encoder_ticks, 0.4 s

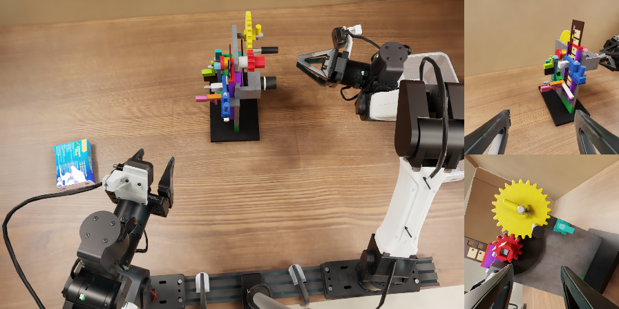R joints -9 127 63 65 -79 68, 464 -148 158, 34 94 1, 36 -12 -92, 43. L joints -20 8 18 -17 0 0, 217 170 243, 93 -34 -14, -34 -94 0, 57. Camera -41 47 891, 37 -2 -93, -8 -100 -1
1951,3489,2762,2792,1152,2823,43,1820,2142,2249,1853,2043,2050,57

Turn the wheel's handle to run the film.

1977,3551,2778,2975,1202,3057,44,1820,2142,2249,1853,2043,2050,57
